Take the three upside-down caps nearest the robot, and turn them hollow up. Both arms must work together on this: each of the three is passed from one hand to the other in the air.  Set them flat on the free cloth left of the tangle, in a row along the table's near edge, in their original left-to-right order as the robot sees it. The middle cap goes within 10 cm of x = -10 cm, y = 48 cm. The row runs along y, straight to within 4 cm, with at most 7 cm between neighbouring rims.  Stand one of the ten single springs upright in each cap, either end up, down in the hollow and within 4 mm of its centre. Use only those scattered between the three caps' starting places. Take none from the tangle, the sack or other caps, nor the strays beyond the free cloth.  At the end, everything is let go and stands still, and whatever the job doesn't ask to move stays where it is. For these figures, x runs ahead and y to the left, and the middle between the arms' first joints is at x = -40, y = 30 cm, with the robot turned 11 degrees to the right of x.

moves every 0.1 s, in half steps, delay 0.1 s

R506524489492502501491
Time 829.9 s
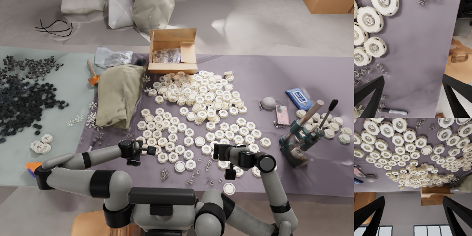C556 R557717352501581558400498505089e592712261 L447763361499600501498501400089e392676308

R511548476484506502490
R520586461472510504494
R523608448466510505500
R526618444462510506500
R528616445464512503500
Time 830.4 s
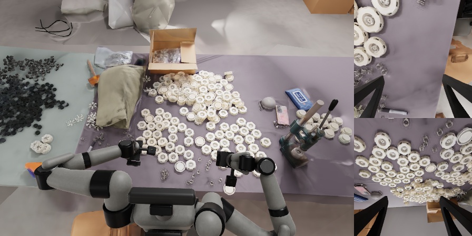C556 R562737343502592538401496514079e589715255 L447763361499600501498501400089e392676308

R527612450466512503500
R525610452468512503500
R525612454466510503500
R524614458468510505500
R519566475482508503500
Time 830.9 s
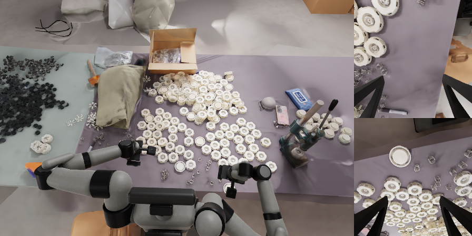C556 R567763333500599512403497523079e586722251 L447763361499600501498501400089e392676308

R509518491
R504496501
hold
hold
hold
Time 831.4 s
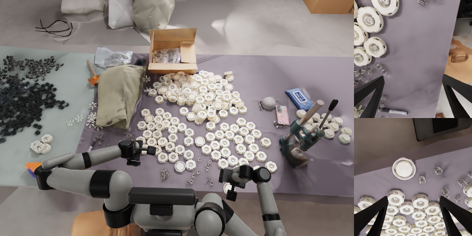C556 R569769330499600506404498527079e585724251 L447763361499600501498501400089e392676308

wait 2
R508520499498500500500
R519540495496500499500
R527570494492502499500
R528586496492502501500
R518578499494502501500e504508512
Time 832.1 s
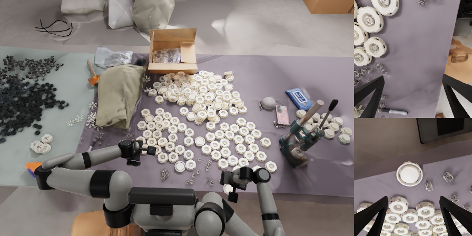C556 R573779329501600502403500526079e585725252 L447763361499600501498501400089e392676308

R508562503496504501500e504504512
R502548502
R498542498
R503518506
R501506504
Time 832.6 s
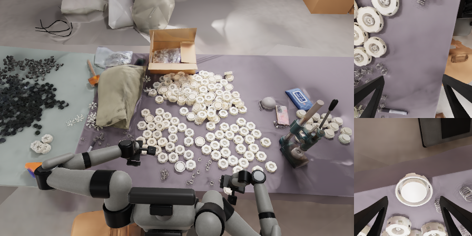C556 R574793329501600499404501527079e585728253 L447763361499600501498501400089e392676308

hold
hold
hold
hold
hold
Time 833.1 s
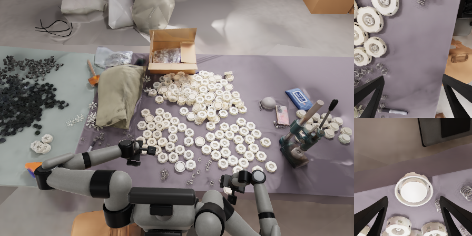C556 R575793329501600500404501527079e584729254 L447763361499600501498501400089e392676308

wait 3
R500516500
R500532502
R498534502
R501528504
R501518504 Le509480505
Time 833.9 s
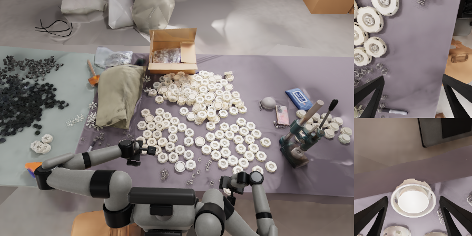C556 R574799329501600499404501527079e583732254 L447763361499600501498501400089e392675308

R500510502 Le511478504
R500502502500500500473 L501494506
R500500500500500500473 L505496507
R500500500500500500485 L499504496
R500500500500500500493 L499504496
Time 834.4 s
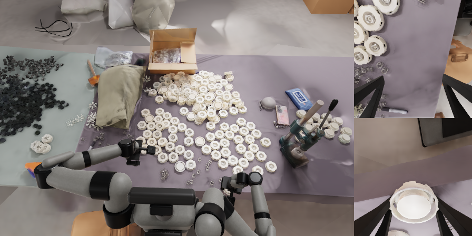C556 R574801329501600499404501527060e582733255 L447763361499600501498501400089e393673309

R500500500500500500493
R500500500500500500493
R500478500
R500456500
R481448507512516512490 L510502501494494487500
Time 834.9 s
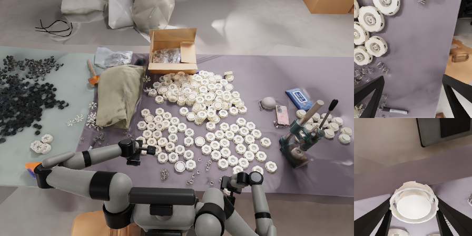C556 R575796330500600500404500528060e581733253 L447763362499600501498501400089e393673309

R451456509520530527490 L520504501488488475500
R427464515523538545490 L529506508484482462500e495502495
R419462528522538555490 L531512502479476455500e493504493
R419462538523532557490e431554484 L536506509479474451500
R417464541520526556490e427558497 L538504509479476451500
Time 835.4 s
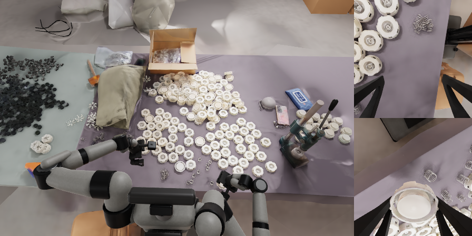C556 R561787335472594520419466547060e573737247 L456764362530595490508487401089e392675308

R416464545518518556490 L538512500475476451500
R424462548516512552490 L538512500474476449500
R422464548510506553490 L539510504476476449500
R424466546506500552490e483528537 L541508502476476449500
R424466548501496550490e497524547 L542508498474478449500
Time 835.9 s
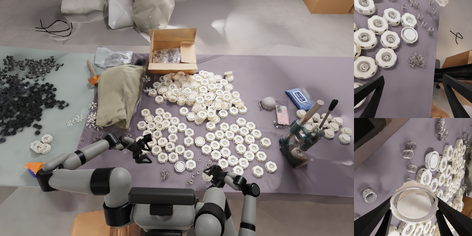C556 R539779345435568534450429549060e563747250 L466765364571569485517463409089e390683309

R426466547497492549490 L544506499474478449500
R426468545491488548490 L546506499476478447500
R426468547487486548490 L546504499476478447500
R426468545483484547490 L544506498476478447500
R428468545478482546490 L546502499476478447500
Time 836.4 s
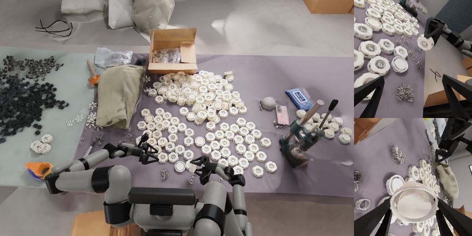C556 R516772355407532520483417553060e565750266 L478765365597524494511436424089e391697309

R428470545474482544490 L538502498482484458500
R428472547472482543490 L532500495485488468500
R439476537468482533490 L538498500493494483500
R450480530469480523490 L549496501499500492500
R469486521483488511490 L547496501
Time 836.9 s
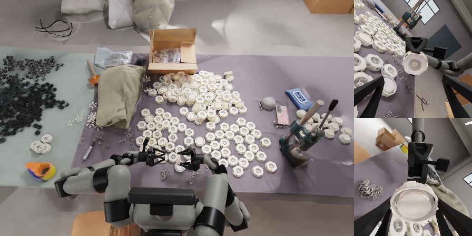C556 R500767363400503501499429570060e567750284 L487766365600500502502427432089e393708309

R478492513494496503490 L536498499
R489496506 L518502497
R494500501 L507502495
R498502500 L501504494
L501504496
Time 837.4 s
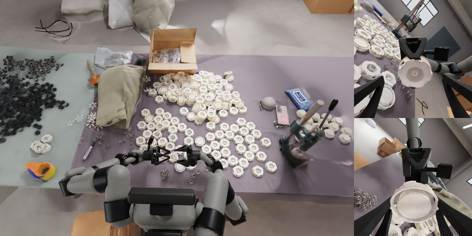C556 R496765365400499497498432573060e566749289 L492765367600498503501427431089e395711310

L501504496
L501504496
hold
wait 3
L514500496
L529498492
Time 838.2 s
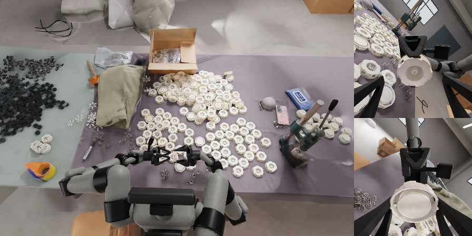C556 R496765366400500497498432573060e566749289 L492765366600500502501428431089e395712311

L536498495
L538498494
L524500496
L512500496
L504500497498500500463
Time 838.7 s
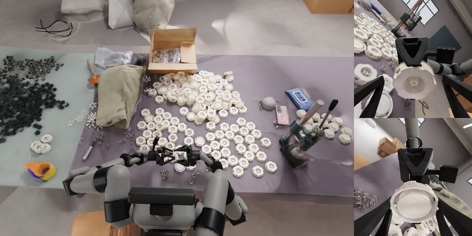C556 R496765365400500497498432573060e566749289 L499765366600499502501428431089e397714312

L502500498498500500463
L502500498500500500476
L500500500500500500494
L500500500500500500494
L500500500500500500494
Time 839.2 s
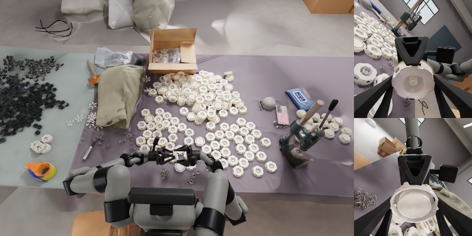C556 R496766366400500497498432574060e566749289 L499765366600500502501427431059e397714312

R500498500500500500520 L500500500500500500504
R500498500500500500520
R500500500500500500516
hold
hold
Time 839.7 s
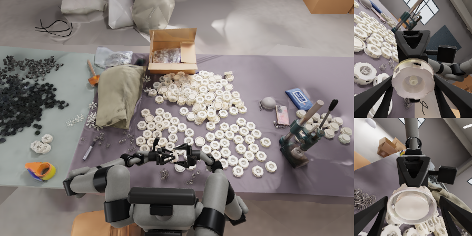C556 R496765366400500497498432573079e566749289 L499765365600500502501427431059e397714312

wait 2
R516500500 L486498500
R530500500 L470498500
R548504509494508487500 L457500496506506513500
R553506516486514476500 L451502495510510525500
R559504532478524461500 L445500494518518540500
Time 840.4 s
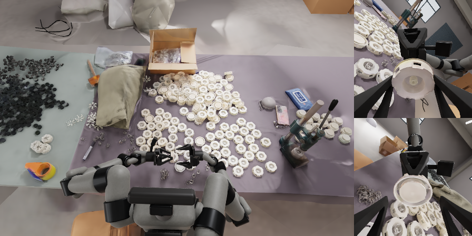C556 R501766366400505500497435576079e570747288 L494766365600505500503429430059e395710311

R558512534473528453500 L442504490521522549500
R556516538472530450500 L438510489524524553500
R555518544470530450500 L438508489524524553500
R551518547470530450500 L439512487524522553500
R550516551472530450500 L439514485524522553500
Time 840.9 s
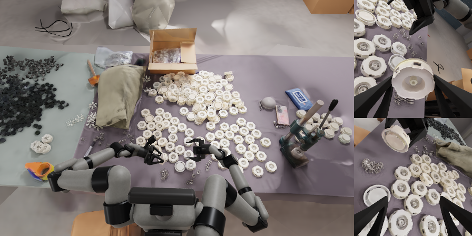C556 R516770377415550517496462592079e583736284 L479769361585551485515450415059e392693311

R549508557476530449500 L441518484522524551500
R550506561476530449500 L443522486522524551500
R543510556474528449500 L447528486524522551500
R543508560475528451500 L451530485524522551500
R540506567477528451500 L458536486524522551500
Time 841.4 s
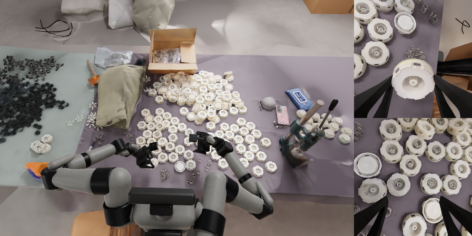C556 R527776389451585517509485598079e585727298 L465776356550585485515474404059e392685312

R544512566477530451500 L463540493524524551500
R531516562477530453500 L481544493523526549500
R529520560477530451500 L488548498523524549500
R515522544482522462500 L500540500518520538500
R503518532490516473500 L505534503514516528500
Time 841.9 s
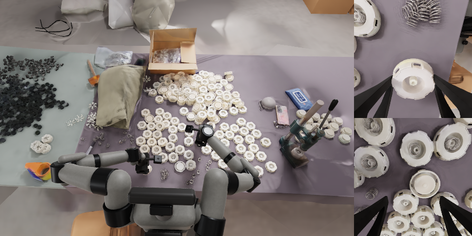C556 R537786401494600501531500595079e576721320 L459788353508600496502496400059e397689318

R498526516496510486500 L498532510511508517500
R497538505e480500515 L499534506503502506500
R498534502e491502505 L498522502
R502530500 L498510498
R497512507
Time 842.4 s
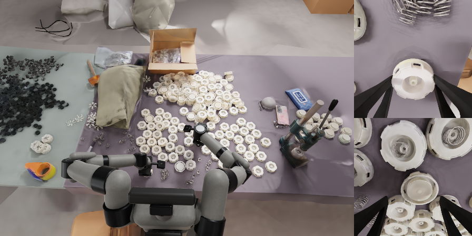C556 R538793402501600499535500594079e569720326 L458794354500600499499499400059e401694322

R494504503
L501500504
L501500504
hold
hold
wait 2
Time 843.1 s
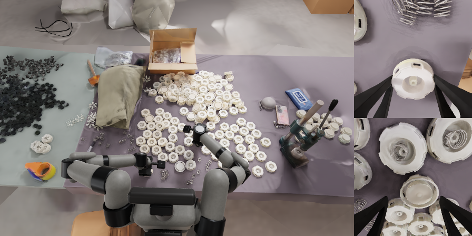C556 R537793402500600500535500594079e568721326 L458794354500600499499499400059e401694322

R503508510 L500508502
R507516517 L500516502
R506526511 L500520500
R499530504 L502520498
R496526501 L500514500
R498518500 L500508500
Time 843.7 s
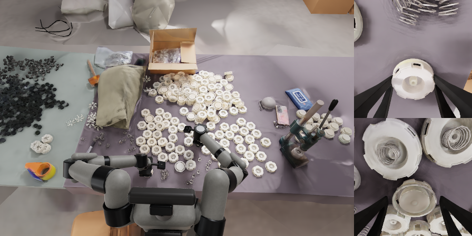C556 R538799404500600499535501594079e566722327 L458798354500600499499499400059e401696322

R501508504
R501504504
R501502504500500500474 L500500500500500500530
R500500502500498500474 L500500500500500500530
R500498502502498500485 L500500500500500500521
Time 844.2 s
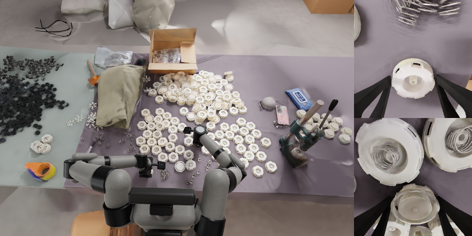C556 R537800404499600499535501594060e565723327 L458798354500600500499500400084e401697322

R502498502502500498494
R504500499500500498494
R502500500500500500494
R500498500500500500504
R500478500 L500478500
R500456500 L500456500
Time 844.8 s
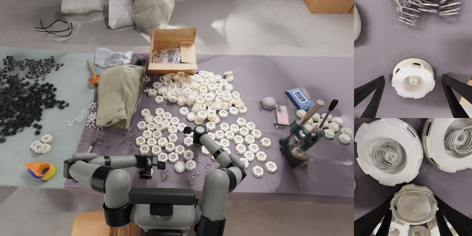C556 R538800405500600500535500594060e566723327 L458798354500600500499500400087e401696322

R495444495498502512500 L504448501506506487500
R491442491497504523500 L498456498511510478500
R484448476493506535500 L496460499517516465500
R478454461490506544500 L501454506522520456500
R468466448489506548500 L501454508524520454500
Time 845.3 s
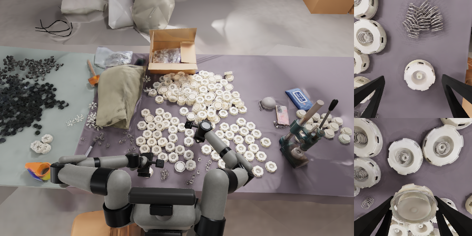C556 R534786403482598499537508593060e572721323 L462787356522597509489512401087e395687314

R465472444489506548500 L505458509524520454500
R459476443489504548500 L514462512523522452500
R457476442489504550500e523524450 L512468514524522454500
R455480442489504550500e519528449 L518472513524520454500
R460480447491506548500 L522472513523522452500
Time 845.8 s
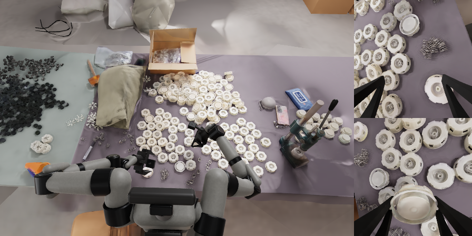C556 R523777389438578493531533589060e578729310 L468774360568571520480544412087e390683305

R458480448491506546500 L530476512523522452500
R451482443491506548500 L534478513521522452500
R449482445491506550500 L546478507521524448500
R446480447492504552500 L544482510523524450500
R444480448492504552500e474544445 L550488507523524450500
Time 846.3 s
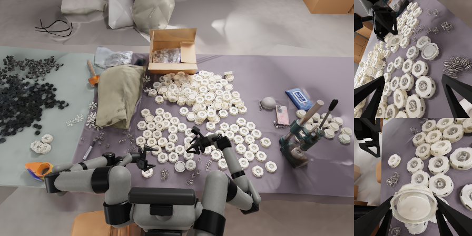C556 R513771378412547494520550584060e576740296 L475767365594532515488569428087e393697310

R444478450492504552500e472540446 L553488504523526448500
R447480455491506550500 L549492501516520459500
R445480460491508550500 L542498496512514470500
R451482467494506541500 L548496495506508483500e525568490
R458486476497504533500 L551504503e516552485
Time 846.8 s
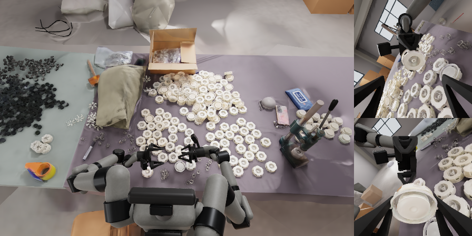C556 R500767367400508496501561580060e568749284 L484765366600502502500581441087e400717315

R470490486499502518500 L549502493
R477490493499500508500e499500496 L542500494
R488492498e507496503 L520498499
R494496499 L510496501
R498496502 L506496499
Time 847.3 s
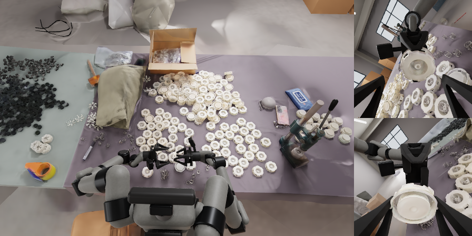C556 R496766365400500497497561579060e565751281 L491766366600501502501581441087e402722314

R500496502 L506498499
R500496502 L504498497
R498494502 L504498499
R500496502
hold
hold
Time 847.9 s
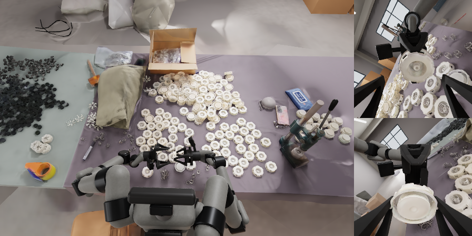C556 R496766365400500497497561579060e565751281 L492766366600501502501580440087e402723314

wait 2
L511502492
L520504483
L530502483
L531506491
L526504496e511524492
L521502495e509522491
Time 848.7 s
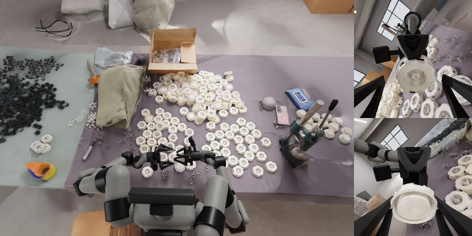C556 R496766365400500497497561579060e565751281 L497765364600500503501580440087e403724314

L512504496
L506504499
L502500500502500500465
L500502500502500500465
L500502500500500500477
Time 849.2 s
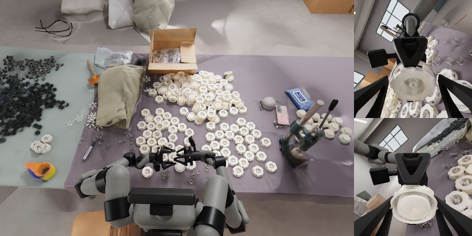C556 R496766365400500497497561579060e565751281 L500766363600500502501580440060e404726313

L498502500500500500493
L500500500500500500493
L500500500500500500493
R500500500500500500521
R500500500500500500521
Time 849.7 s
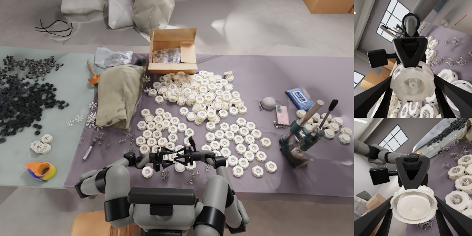C556 R496766365400500497497561579064e565751281 L500766363600500502501580440060e404726313

R500500500500500500515
hold
hold
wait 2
R514500500 L484502500
R529500502 L470500500
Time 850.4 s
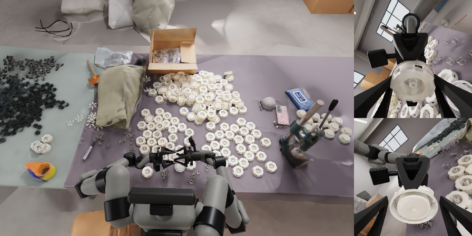C556 R496766365400500497497561579079e566751281 L500766363600500502501580440060e403725312

R535502501504498483500 L447500496498498514490
R532506497504496469500e548468509 L426508495495496531490
R534508495507494450500e563454517 L412506493493494550490
R538514496509494440500 L408506491492492558504
R529524492510492434500 L401508486491490562500
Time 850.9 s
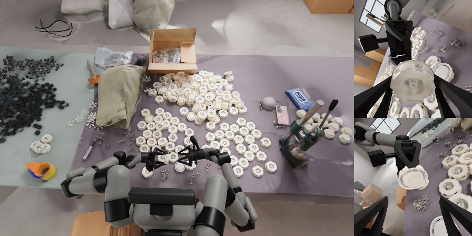C556 R504767364404527493510556582079e575744284 L484767361596528504481575436060e394708309

R519532489510492434500 L397512487491490564490
R504534485511490436500 L400512482491490564490
R501534492511492436500 L405512484491490562504
R502532498513492435500 L406518482491490562500
R503528504515492437500e505442586 L406522482491490562490
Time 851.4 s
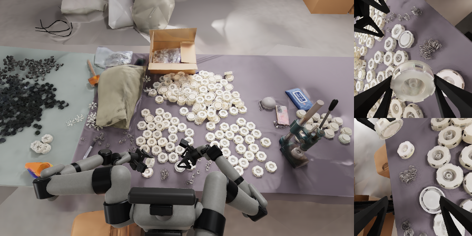C556 R504776360434574490530538588079e582732296 L461772357565575507451549428060e387683301

R505524509515492437500e490442595 L412530479491490562490
R511524517515494435500 L414536478491492562504
R505522521517494437500 L426548479491492560500
R499520518517492439500 L435558481491492560490
R499514518513492452500 L460558488493494548490
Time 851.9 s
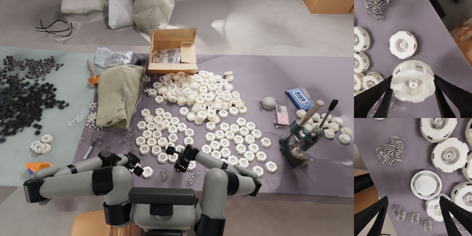C556 R505786358484599496537510593079e576721316 L438784353514599503441511420060e388677298

R499506518511494464500 L493552491495498533504
R500518516507498481500 L505546493496498517500
R499534506503498493500 L507540495499500504490
R500536500 L498524498
R502532498e493488509 L496510499500500500504
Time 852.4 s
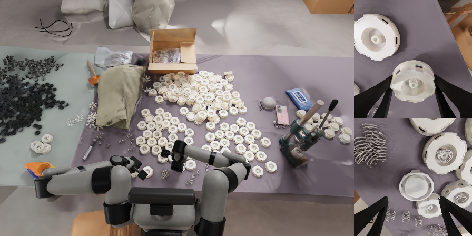C556 R505790361500600501535499594079e568715328 L438793351500600500441500419060e388685302

R498518498e493486509
R500504502 L498502502502500500490
R498494510
R499496506 L498502500502500500504
R499498506
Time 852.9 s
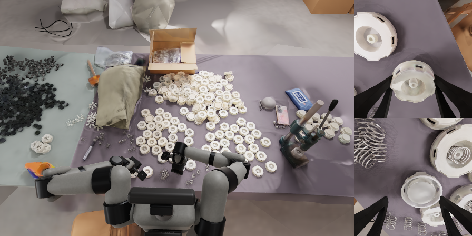C556 R506794359500600498535501594079e567714328 L438794351500600500441500419060e388686303

R499498506 L498500500500500500490
R499498506
L500500500500500500504
hold
L500500498500500500490
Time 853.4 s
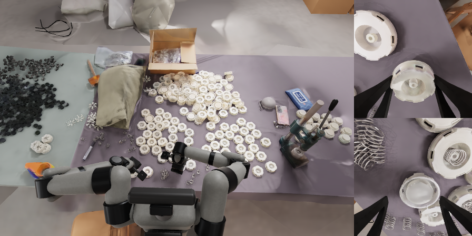C556 R505794360500600500534500594079e567714329 L437794352500600500441500419060e388686303

hold
R501506510 L502510500500500500504
R503514520 L502520502
R504524514 L500526500500500500490
R502530498 L502526500
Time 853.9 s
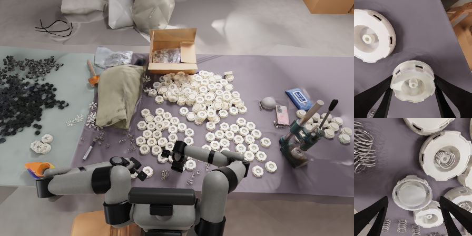C556 R506795364500600501535499594079e566713330 L437796351500600500441500419060e388687303

R497528490e489492510 L500516502500500500504
R497522492e490486512 L500510502
R499510494 L500502502500500500490
R498502502
R497504496498500500474 L500500502500500500530
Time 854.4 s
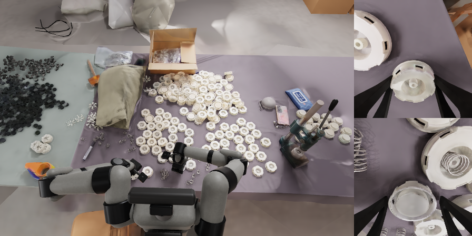C556 R506800363500600500534500594079e565711331 L437799350500600499441500419060e389689304

R499504496498500500474 L500500502500500500530
R499502496498500500484 L500500502500500500522
R499502496498500500493 L498500502500500500505
R499502494498500500493
R499502496498500500493
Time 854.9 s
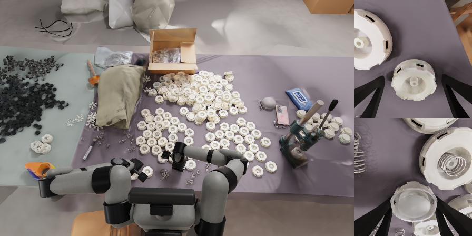C556 R506800363500600500534500594061e564711331 L437799351500600500441500419087e389689304

R499502496
R500480498 L500478500
R500456498 L502456500
R500452500500502512490 L511440504504502485500
R505462509500506524490 L513438504504504471500
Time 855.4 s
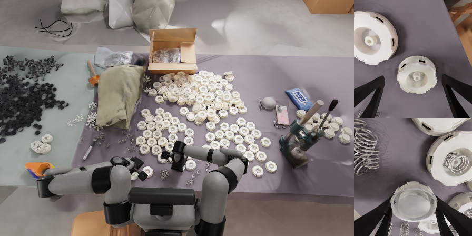C556 R504794362497600499534502594060e568708330 L439793352504600501440503420087e388686302

R513468506494508539490e562442469 L524440513507504454500
R511464504491508548490e569440457 L541438520510506444500
R513460508493508550490 L552446521511506440500
R514464502491510550490 L550454521510506442500
R512466500490510552490 L559462519507508440500
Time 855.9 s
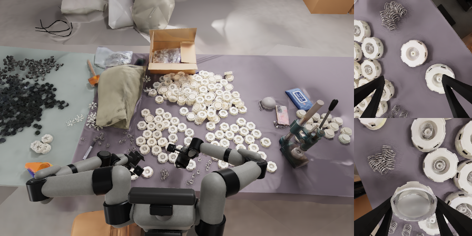C556 R503786364460592495534520592060e580698323 L449780355545589506443534425087e387679299

R510468497490510552490 L564464521507508438500
R508468497490508552490 L576466519509508436500
R506468497488508552490 L578470519509508436500
R504468499490508552490 L578474519507508436500
R506472499489508550490e519530465 L578474519507508436500
